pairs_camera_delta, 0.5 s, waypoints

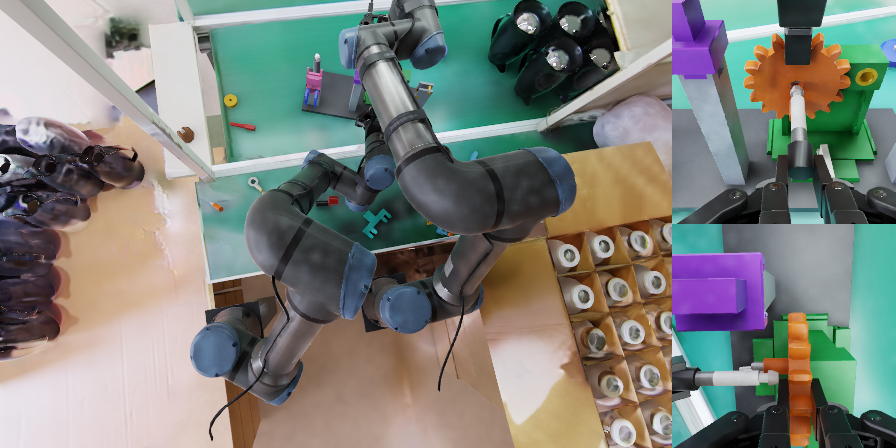R 145 -457 936, -8 15 99, 15 -98 16, 15. L 127 -350 957, 6 -76 65, 99 14 6, 19. Camera 994, 8 -15 -99

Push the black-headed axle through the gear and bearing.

R: position x=+0 y=+0 z=+0 rotation rx=+0.1 ry=+0.1 rz=+0.0 grip=-15 | L: position x=+0 y=-6 z=+3 rotation rx=-0.1 ry=-0.1 rz=+0.0 grip=-19
